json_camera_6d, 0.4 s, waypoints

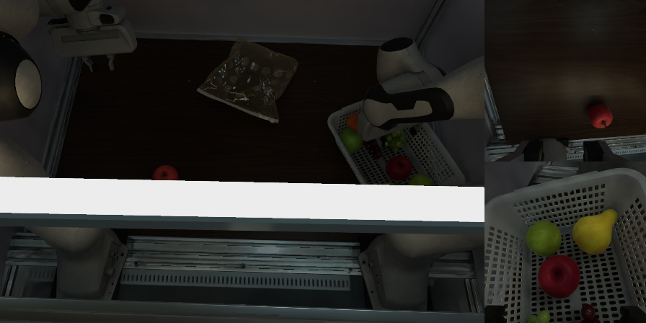R 411 -66 1144, 26 68 69, -94 33 3, 77. L -357 -241 1096, 9 81 58, 100 -5 -8, 27. Camera 1150, 2 -45 -89
{"right": {"position": [0.411, -0.066, 1.144], "rotation": [0.205, 0.654, -0.728, -0.945, 0.327, 0.028], "gripper": 0.077}, "left": {"position": [-0.357, -0.241, 1.096], "rotation": [0.036, -0.586, 0.809, 0.995, -0.054, -0.084], "gripper": 0.027}}

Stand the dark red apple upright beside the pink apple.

{"right": {"position": [0.422, -0.052, 1.177], "rotation": [0.273, 0.601, -0.751, -0.918, 0.397, -0.016], "gripper": 0.078}, "left": {"position": [-0.357, -0.241, 1.096], "rotation": [0.036, -0.586, 0.809, 0.995, -0.054, -0.084], "gripper": 0.027}}
